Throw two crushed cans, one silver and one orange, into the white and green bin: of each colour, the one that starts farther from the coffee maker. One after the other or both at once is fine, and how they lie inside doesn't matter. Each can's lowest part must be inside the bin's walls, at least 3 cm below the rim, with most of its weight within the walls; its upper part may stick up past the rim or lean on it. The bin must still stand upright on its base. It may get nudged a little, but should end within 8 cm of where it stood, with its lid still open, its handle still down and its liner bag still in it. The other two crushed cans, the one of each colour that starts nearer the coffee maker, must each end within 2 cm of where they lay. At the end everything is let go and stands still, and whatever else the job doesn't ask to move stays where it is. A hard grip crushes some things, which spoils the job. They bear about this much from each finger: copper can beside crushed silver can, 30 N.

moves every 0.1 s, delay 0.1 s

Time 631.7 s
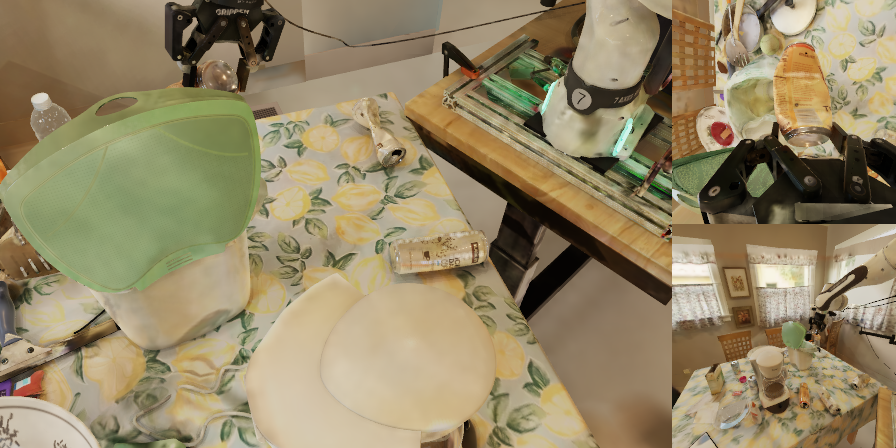C551 R462620398473594478582535545066e588526446

R458495467471496485500
R455500468470494485500
R455503470472494486500
R456505471473494487500
R461505474477494488500
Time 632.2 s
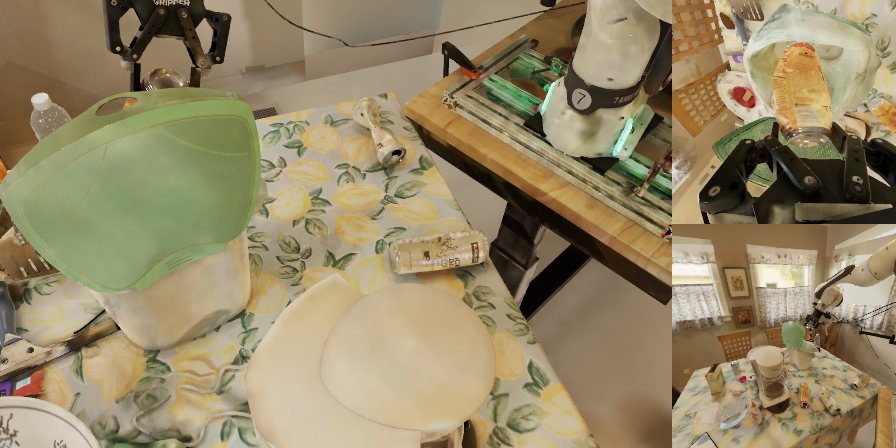C551 R449616388488581443587536533066e572533445

R467503475479494490500
R475502479484495492500
R482501483488496493500
R490500487493496495500
R496499489496496496500
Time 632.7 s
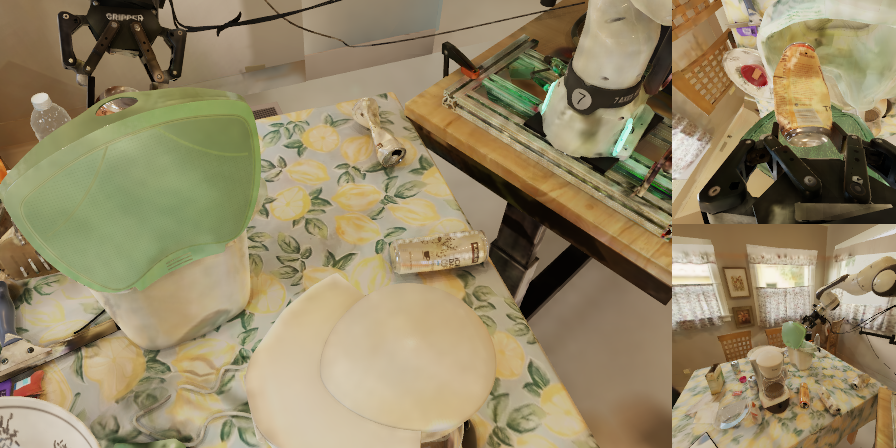C551 R438617383496567426589535528066e557543446

R501499491497497497500
R503500493498497497500
R505501494499497497500
R505502495499497497500
R504503496500498497500
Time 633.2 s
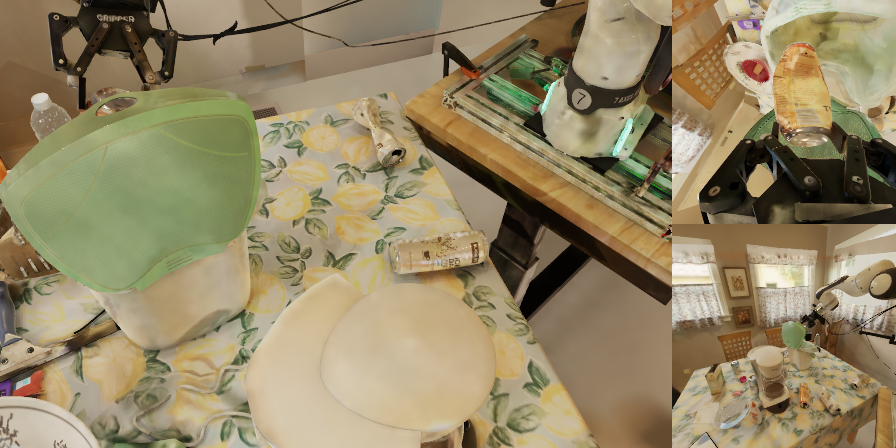C551 R437616382498565424589535528066e554546446

R502503498
R501502499
hold
hold
hold
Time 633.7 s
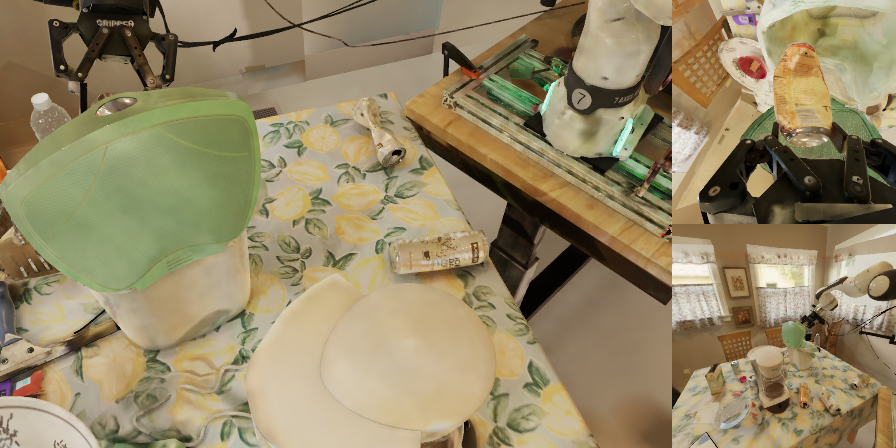C551 R438617380501565424589534529066e553547446

hold
R501501501
R501501501
hold
hold
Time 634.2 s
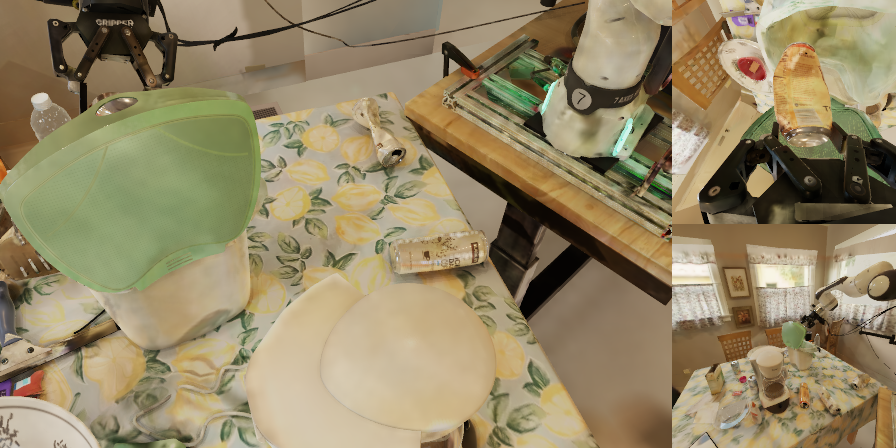C551 R438617381501565424590533529066e553547446

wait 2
R499509498501500499500
R496519495503501497500
R492537491505501494500
R487552486508501492500
R483562482509501492500
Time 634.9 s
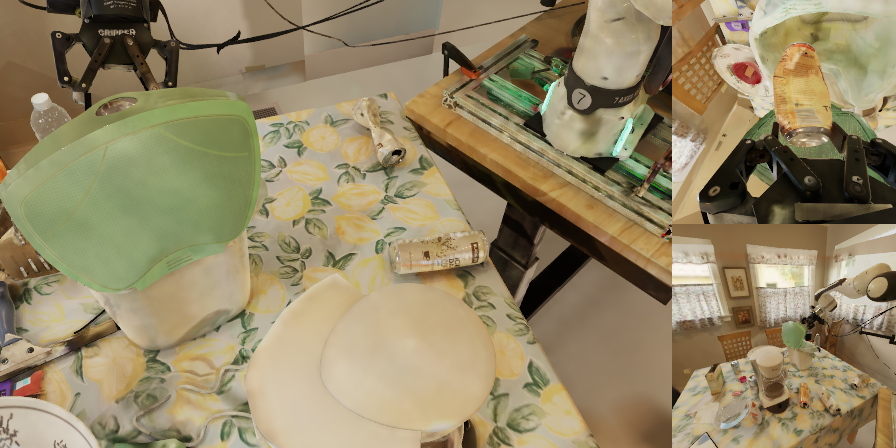C551 R438622380503568427591528530066e551550446

R481567479509501492500
R481566480509502493500
R481563482508502495500
R482559485508502497500
R483556487507502499500
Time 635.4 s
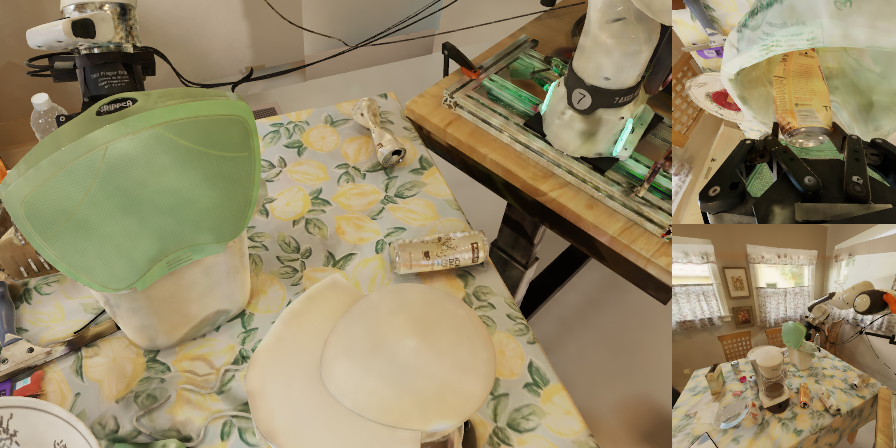C551 R436646375511575435594514532066e542563441

R484551488506502500500
R486547489506502501500
R487537490505501502500e492530484
R489528490504501502500
R490517492503501503500
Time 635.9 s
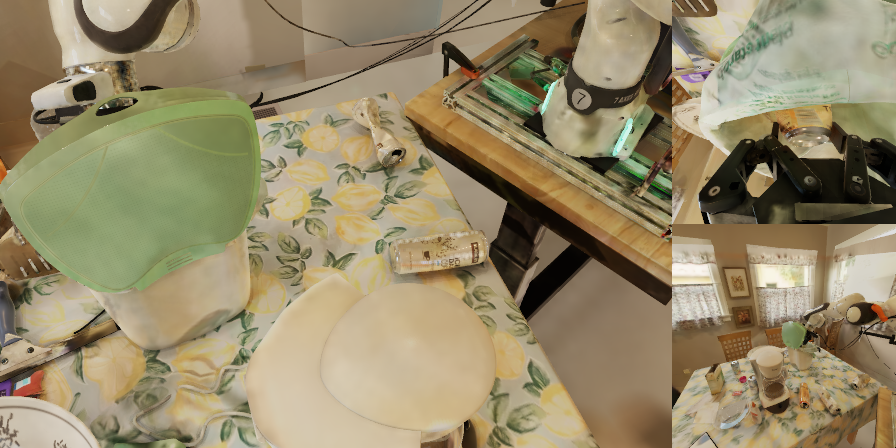C551 R434663373513579440594508532066e537575438

R491509492501501502500
R492504494
R493502496
R494502496500501502513
R496503495500501502513
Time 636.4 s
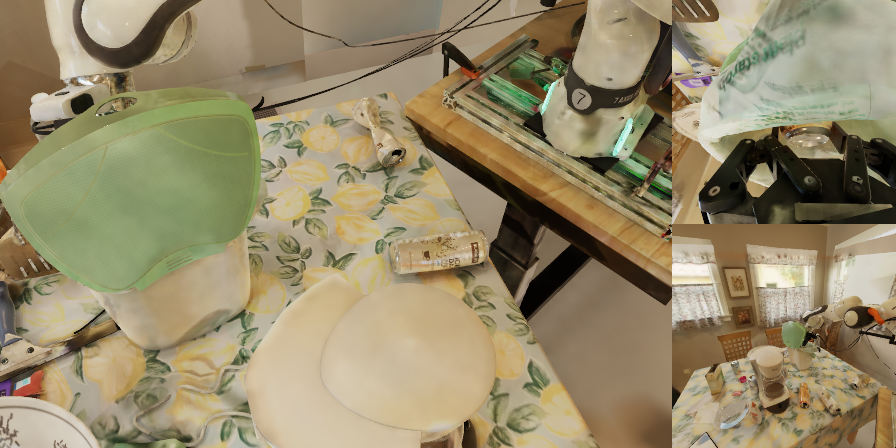C551 R432665373513580441594509532066e536578436

R496503495500501502511
R497503495
R497502497
R498501499
hold
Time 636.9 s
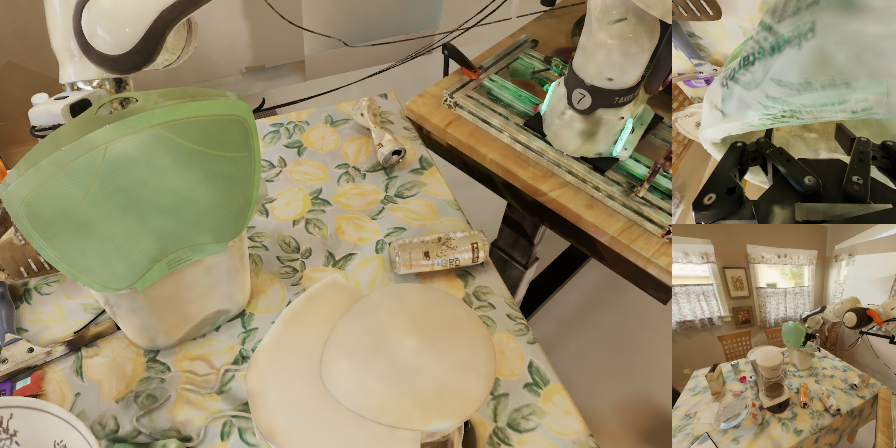C551 R431666371511580442594510532079e536579435

hold
hold
hold
hold
hold
hold
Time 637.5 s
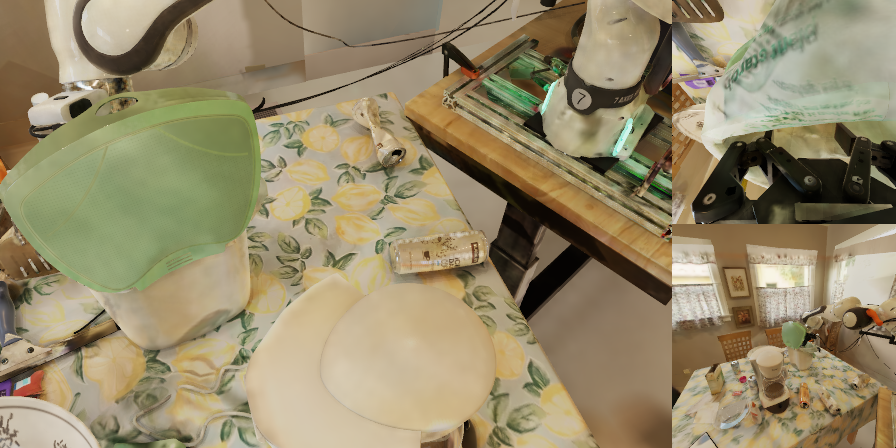C551 R431666371511581442594510531079e536579435

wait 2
R501488502
R501478503499500501500
R502456506498500502500
R505436509498500504500
R523429521503500504510
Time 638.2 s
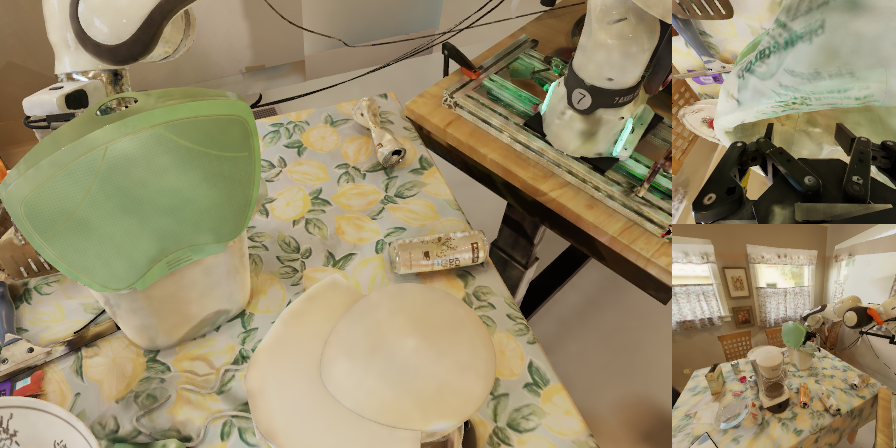C551 R429661371508580441594513531079e538576435

R543431533508499504510
R566452545516499503508
R582473555523500503500
R594490558527500503500
R602501559528501503500
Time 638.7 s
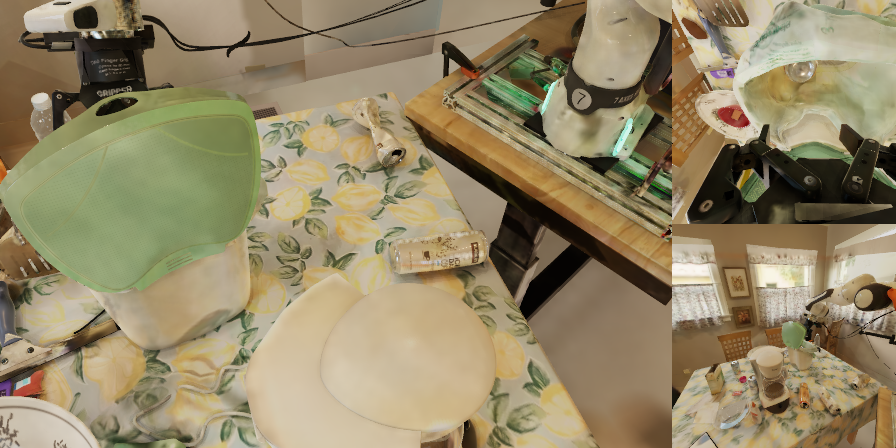C551 R436640382502587450593517533088e550554438

R608510560529502502500
R609515560529503502500
R605517557528503504500
R600517554527503506500
R596521549527502508500
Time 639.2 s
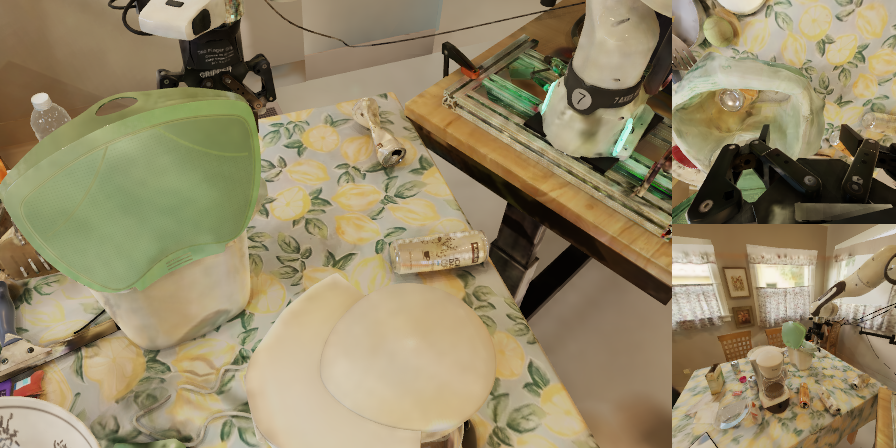C551 R466644401497599484592508537088e573533439

R593525545526502509500
R589531540525501509500
R585535537524501510500
R581538534524501510500
R578539532523501511500
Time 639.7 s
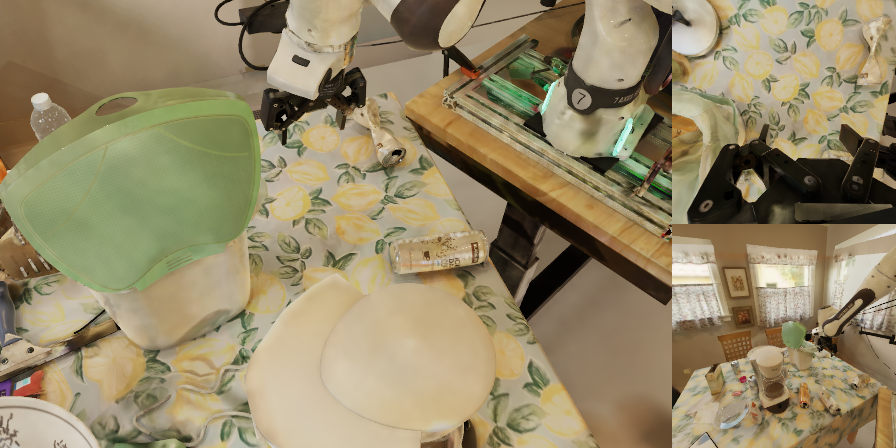C551 R495657417489597520592502539088e589525444

R575540531523500511500
R572540531523500511500
R565538533522500511500
R557538534523501511500
R543534532521501510500
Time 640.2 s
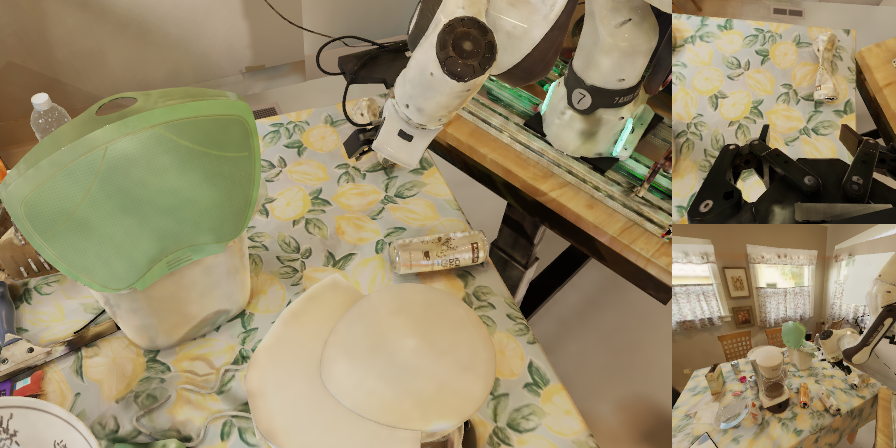C551 R522674429479586547592500540088e591525442

R532531528519501509500
R519524522514500507500
R511518518511500507500
R503509512507499506500
R497502507505499506500
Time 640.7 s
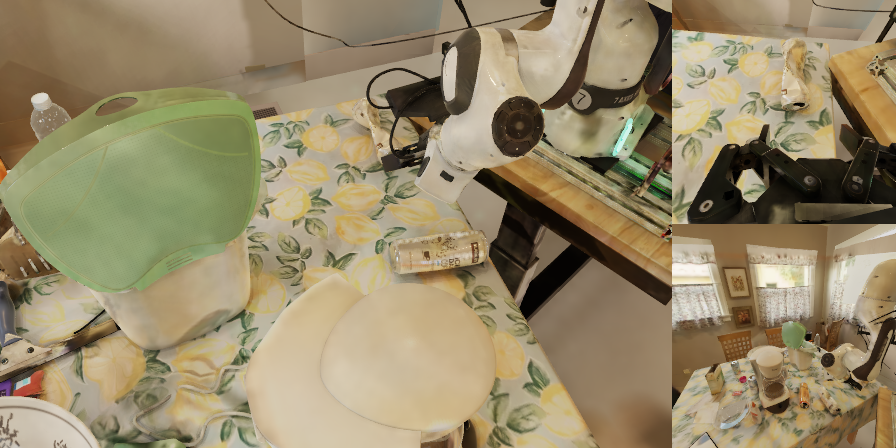C551 R535685438476574563592497539088e583529434

R494497502503499505500
R492494501503499505500
R492494500502499505500
R493494500502499505500
R495496500502499504500
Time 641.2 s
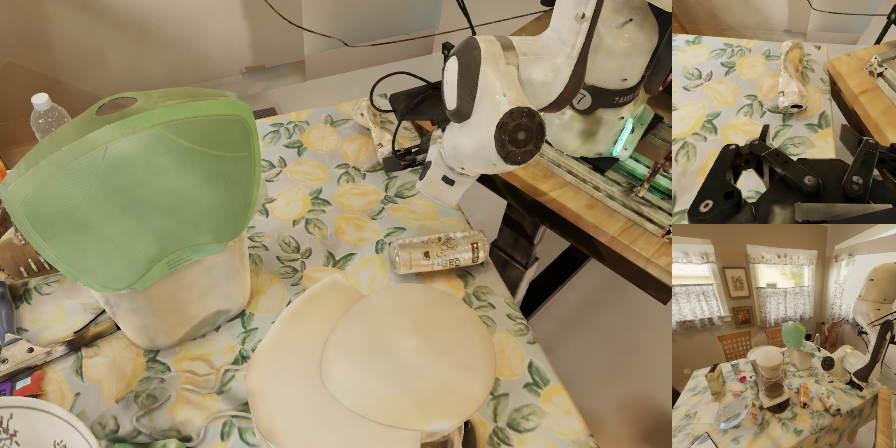C551 R535686439475572564592497539088e582530432

R497497500
R499498500
hold
hold
hold
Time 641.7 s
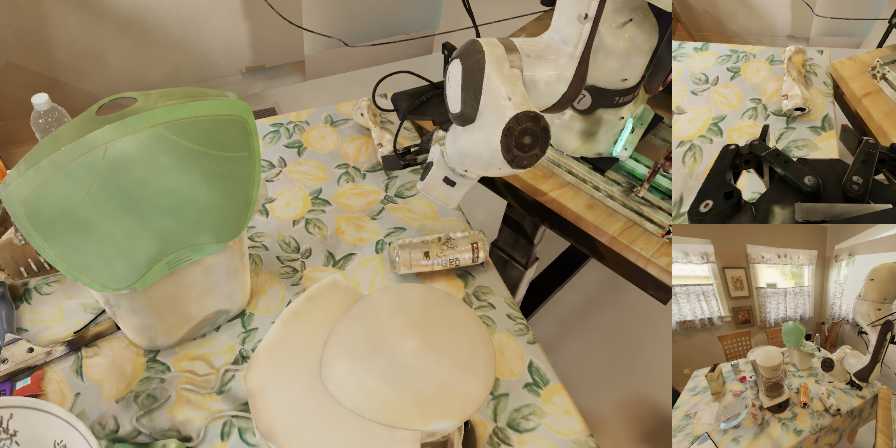C551 R534685439472570565592500540088e581531432

hold
R497509508
R494517515
R489531526
R487543535
R486548536498502497500
R488549535497503497500
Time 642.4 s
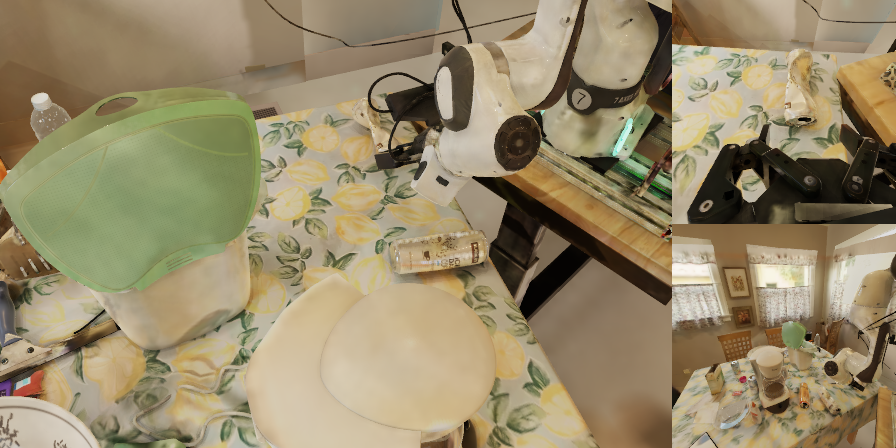C551 R530690446469568566591502542088e576534430

R491541527497503497500
R494533519497502497500
R497523509497502497500
R499515503497502498500
R501509500497502498500
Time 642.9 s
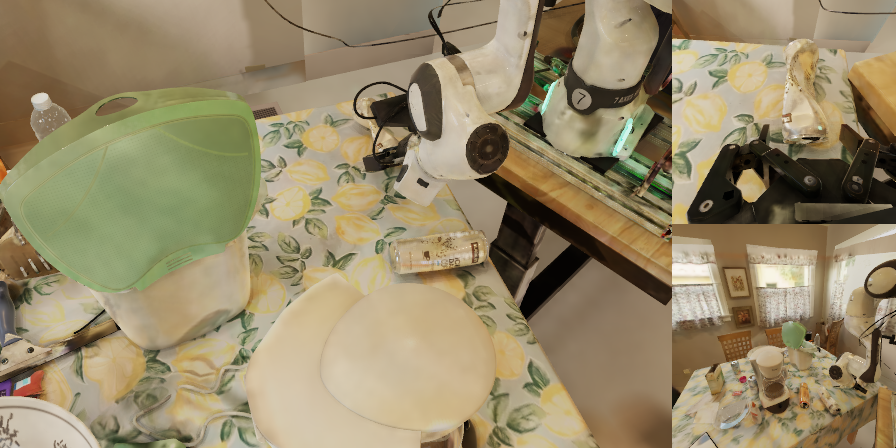C551 R527701455470568567591500540088e565542427

R502507500497501498500
R503505500497501498460
R503505501497501498460
R503504502497501498460
R502503502498501498460
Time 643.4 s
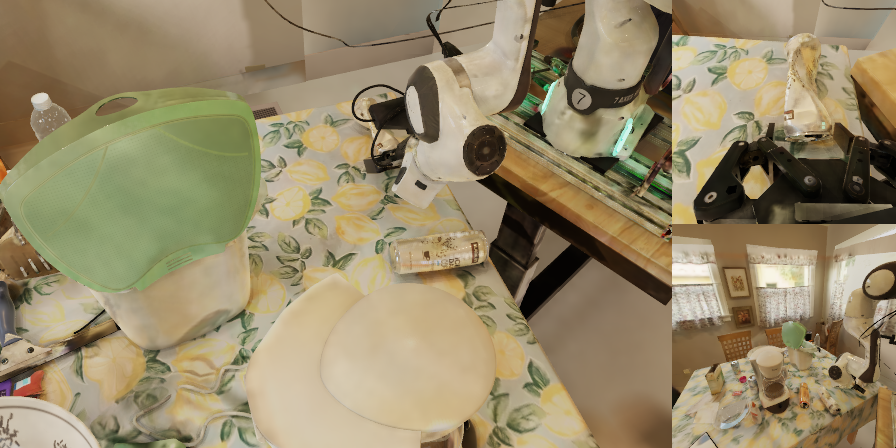C551 R526702454471569566592500540071e564543427

R502502502499501499460
R501501501499500499460
R502501500500500499460
R502501500500500499460
R502501500500500499460
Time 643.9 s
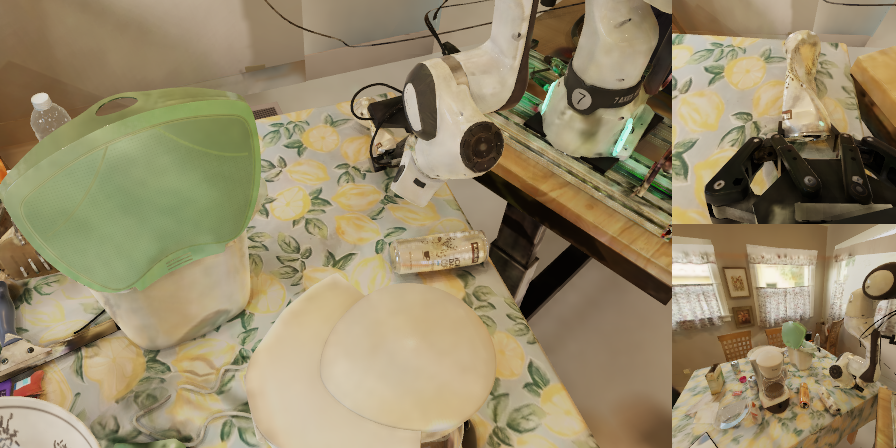C551 R526703455472570565592500539053e563543428

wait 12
R501489500
R501478500
R495458493495500498490
R489438486491500497490
R478421475484500496490
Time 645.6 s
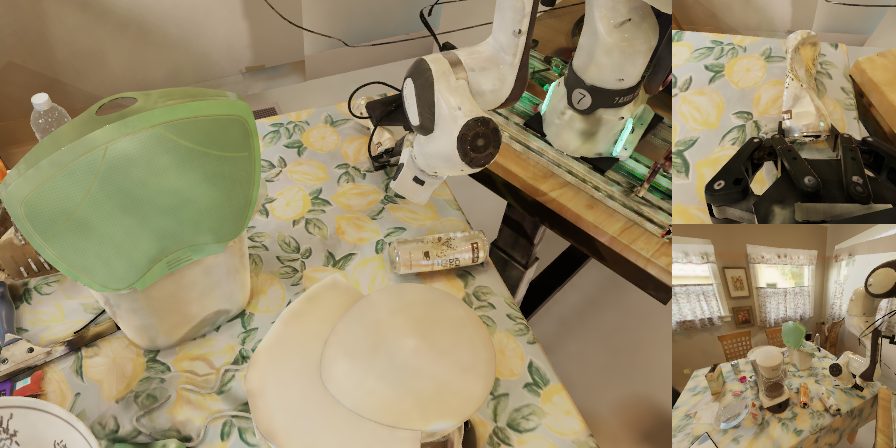C551 R526701453474572564592498540053e566540430

R472411468479499495490
R468409465476498494490
R469412464474498493490
R470418463474497493490
R470424461473496493490
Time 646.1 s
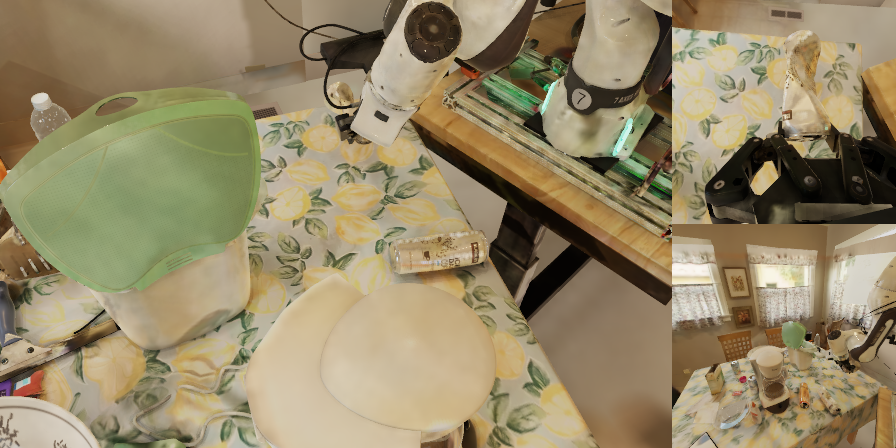C551 R512674441482589542592500539053e587526446

R467430459473496493490
R464433456472495492490
R462437454472495491490
R463439451473494489490
R463441448473494489490
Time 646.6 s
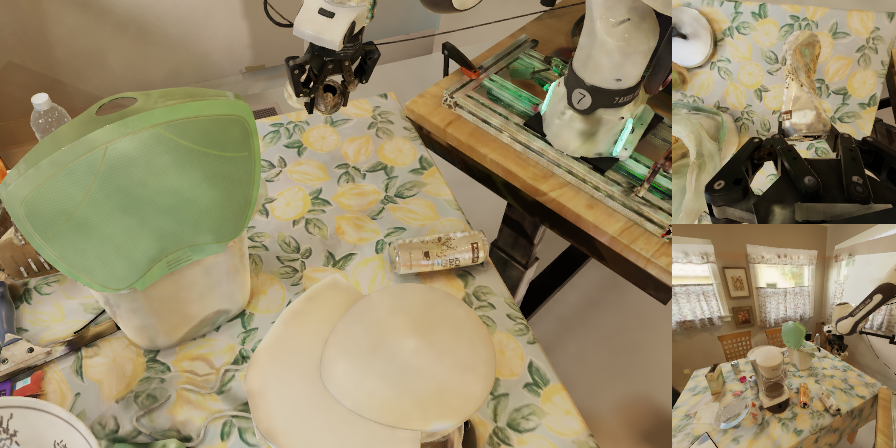C551 R497652429487599509591508541053e600522453

R462442445472493488490
R459445443471493488490
R457448442471492487490
R452454439470492487490
R449458437469491487490
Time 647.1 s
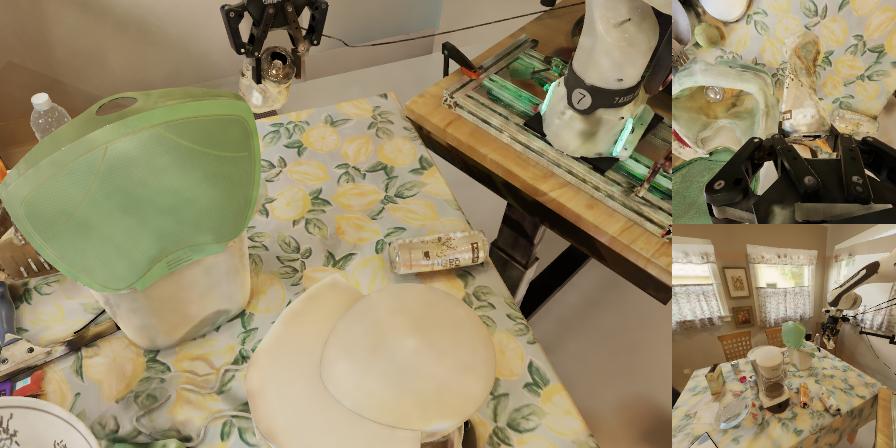C551 R480627414497595469591515539053e592524451

R447469437470491488490
R446478439471490489490
R452490444474491490490
R458496447477491491490
R470499453481491493490
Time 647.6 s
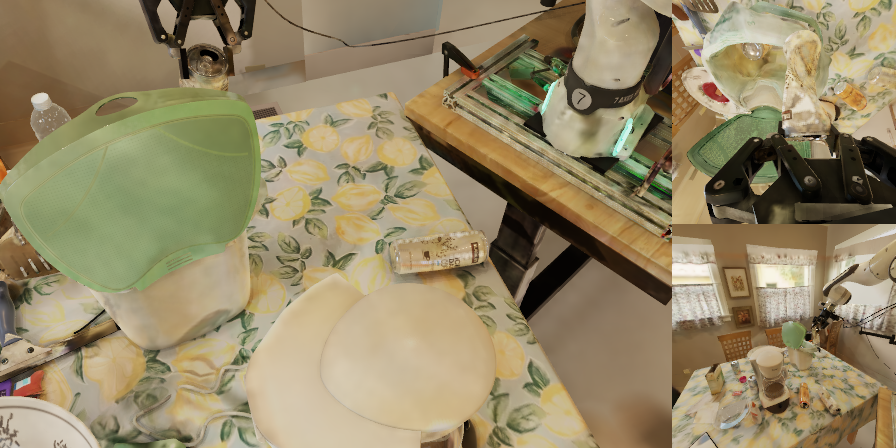C551 R460618400507579439591520537053e572533444

R479497458485491494490
R491493465489492495490
R500489470492493496490
R506487473494494497490
R510486474495494497490
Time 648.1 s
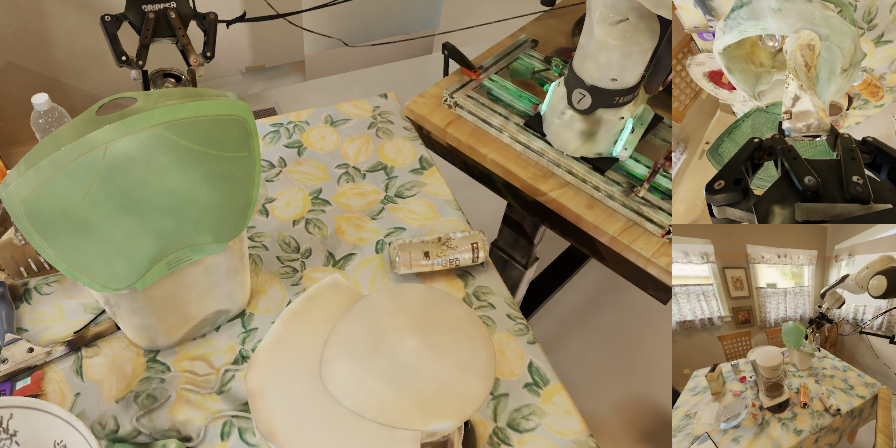C551 R450621395512571431591521537053e559542442

R511486475495494497490
R512487475495494497490
R510491479496495497490
R507496486497497498490
R503499494
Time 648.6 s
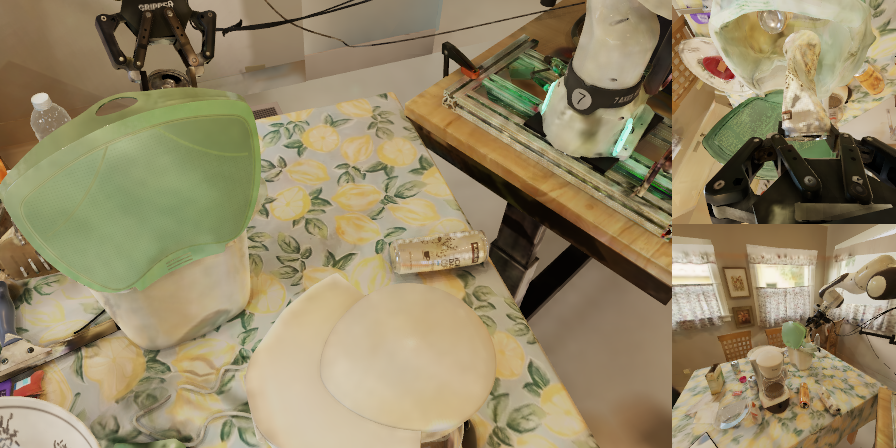C551 R452617389516568429589521540053e558543441

R501501498
hold
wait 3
R500508500502501499490
R499517498503501498490
R498534496505501496490
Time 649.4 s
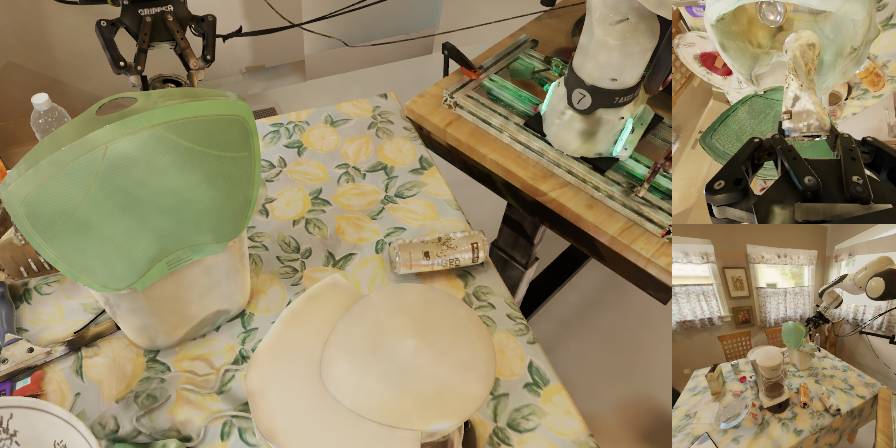C551 R453618388518567428589520541053e557544441

R497549493507501494490
R495560490508501494490
R493566489509501494490
R492565490510501496490
R491563491510501497490
